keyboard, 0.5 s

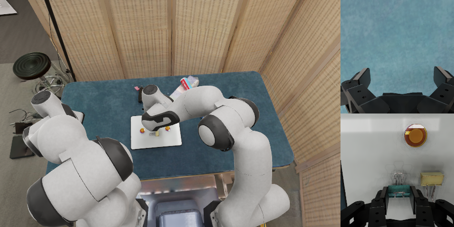R -88 1088 578, 0 100 -2, 10 -2 -99, 29. L -453 930 426, 0 100 0, -4 0 -100, 85. Camera 1128, 1 86 51, 100 -1 0

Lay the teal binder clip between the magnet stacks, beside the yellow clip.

R> d1 f6 z13
